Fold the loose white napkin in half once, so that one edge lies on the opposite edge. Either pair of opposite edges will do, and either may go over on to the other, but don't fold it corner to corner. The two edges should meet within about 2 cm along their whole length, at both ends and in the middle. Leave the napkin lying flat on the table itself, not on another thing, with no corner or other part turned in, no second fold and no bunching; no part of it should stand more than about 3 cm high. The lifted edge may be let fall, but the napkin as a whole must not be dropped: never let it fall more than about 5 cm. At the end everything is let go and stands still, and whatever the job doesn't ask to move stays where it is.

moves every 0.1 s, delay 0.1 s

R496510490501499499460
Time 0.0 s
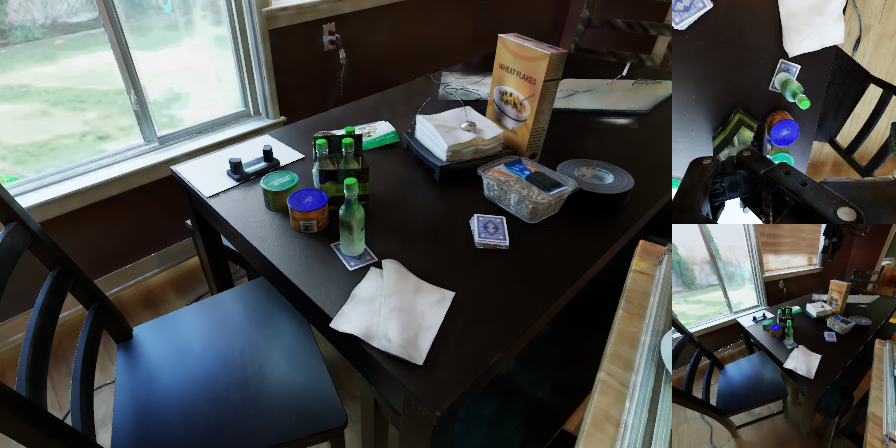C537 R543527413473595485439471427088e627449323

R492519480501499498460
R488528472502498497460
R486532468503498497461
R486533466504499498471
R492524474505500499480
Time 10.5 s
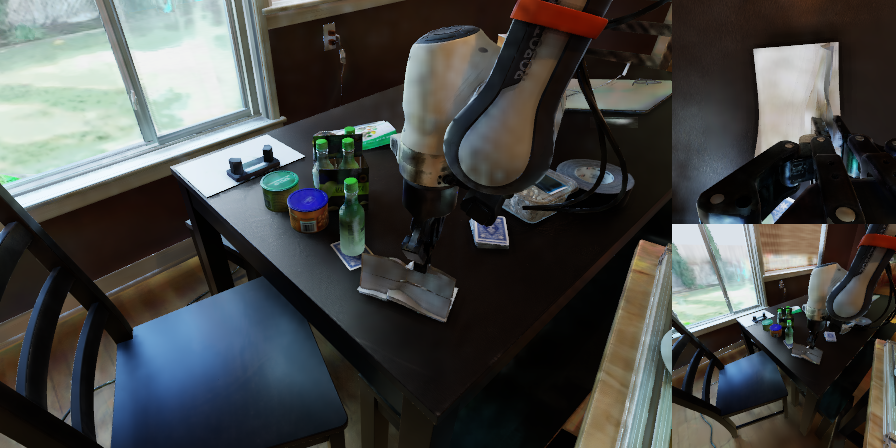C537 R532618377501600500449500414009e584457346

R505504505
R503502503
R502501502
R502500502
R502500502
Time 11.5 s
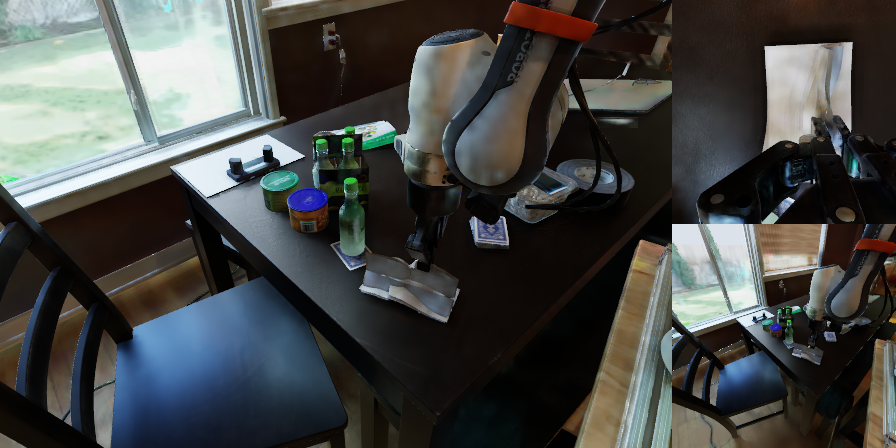C537 R533619378500600499450500413009e583458347

R500500498
hold
hold
hold
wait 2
R502501501500500500540
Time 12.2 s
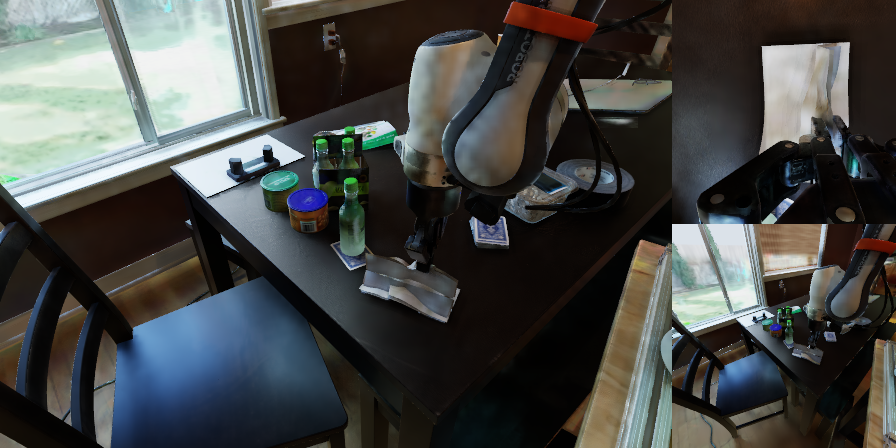C537 R533619378500600499450499413009e583458347

R503501504500500500540
R503494506500500500540
R504488507500499500531
R503469505500499500521
R502450503500499500513
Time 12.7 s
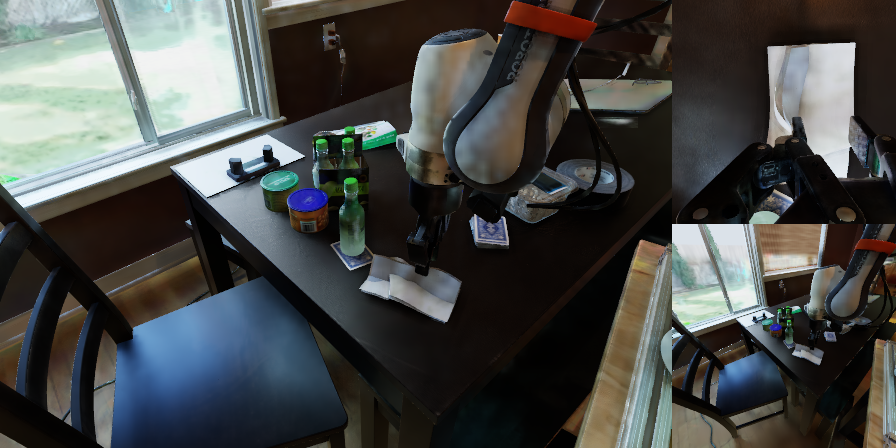C537 R534618380499600499450499413047e586456345

R502431500
R503418498
R506435496
R508457495
R509479494
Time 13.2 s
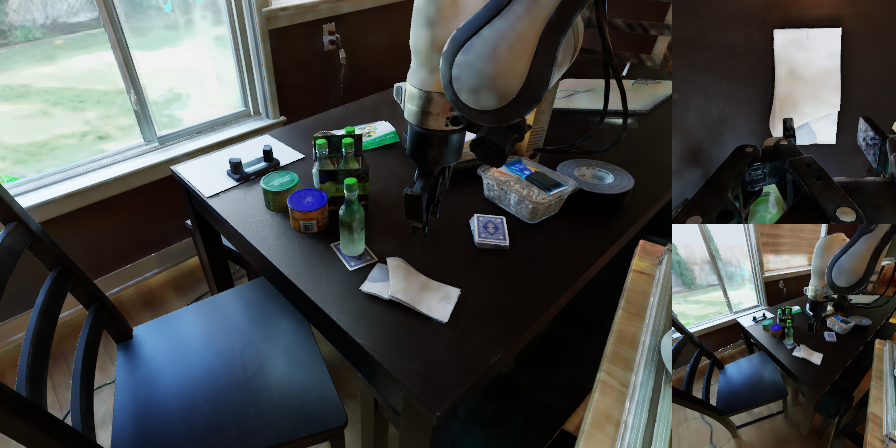C537 R532597382498600500450499413050e599450336

R509492494
R507497495
R505497496
R503495497
R502495498
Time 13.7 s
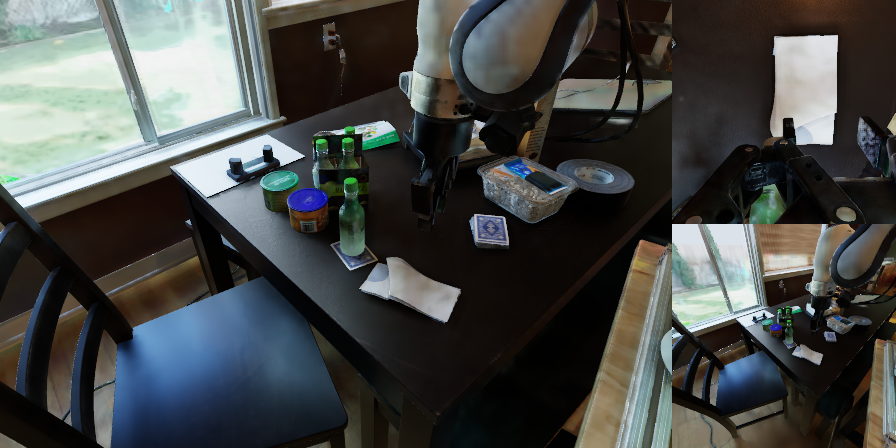C537 R534596380500600499451499413050e602449333

R500495499
R500497500
hold
hold
hold
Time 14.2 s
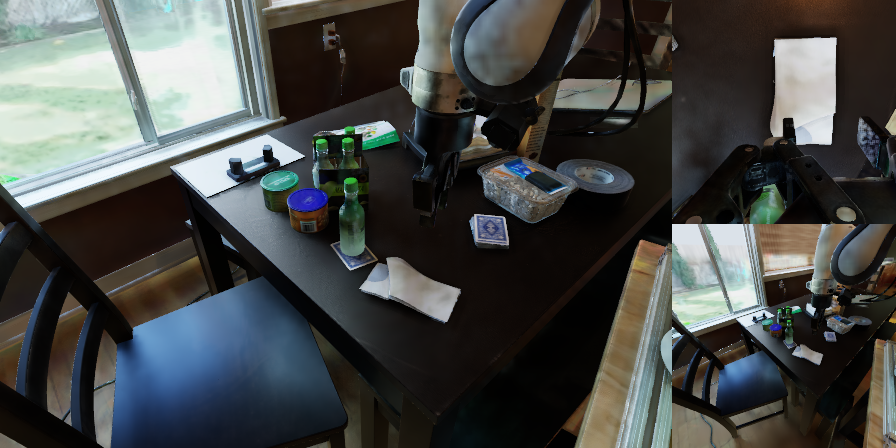C537 R534595380500600499451499413050e604449331

hold
hold
hold
hold
hold
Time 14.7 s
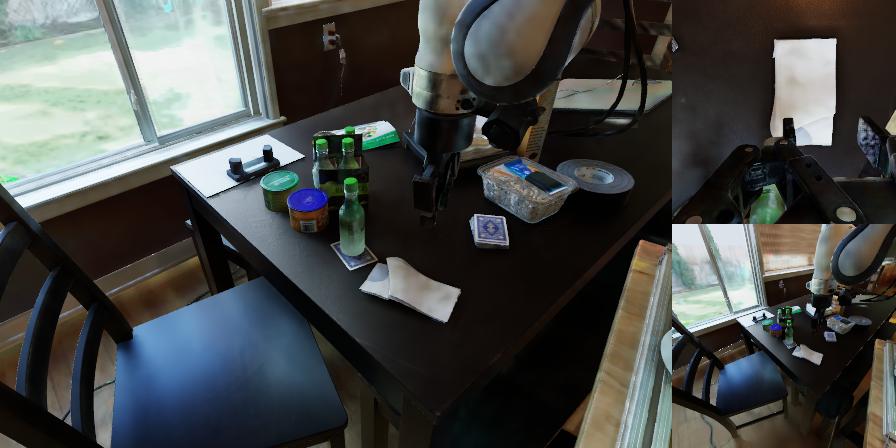C537 R535595380500600499451499413050e604449331

hold
hold
hold
hold
hold
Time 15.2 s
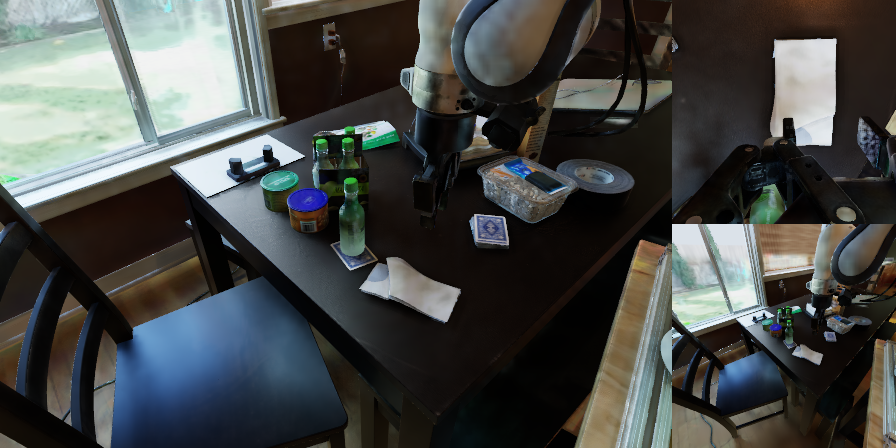C537 R535595380500600499451499413050e604449331

done
